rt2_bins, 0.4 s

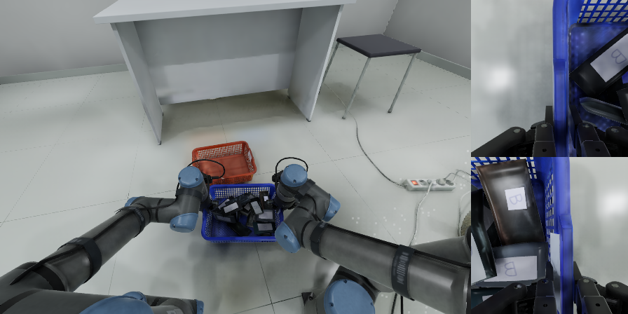R 360 -198 108, 17 -1 -99, -4 -100 0, 17. L 373 129 107, 17 -1 -99, -5 -100 1, 17. Camera -80 -12 894, 70 0 -71, -4 -100 -3

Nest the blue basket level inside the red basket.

0 161 136 186 128 129 133 255 155 137 186 128 129 134 255
